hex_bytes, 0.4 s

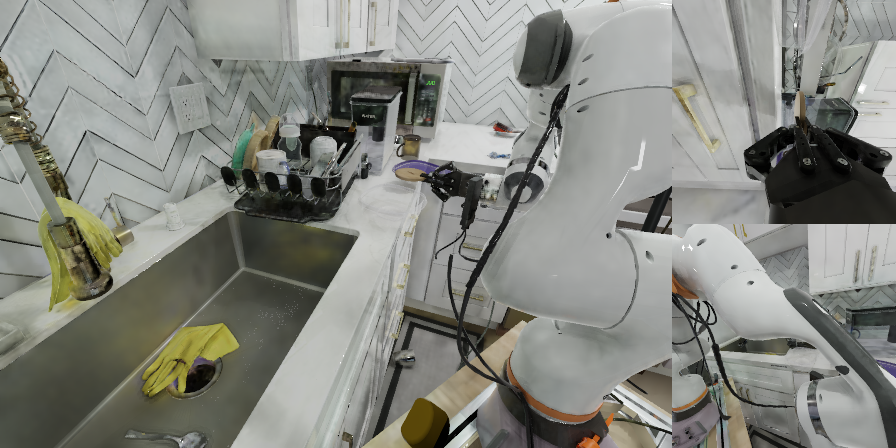R 278 382 930, -85 2 52, -2 -100 1, 10. Camera 425, 0 51 86, 100 0 0

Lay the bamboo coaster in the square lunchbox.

8077F87F7800800800FEC
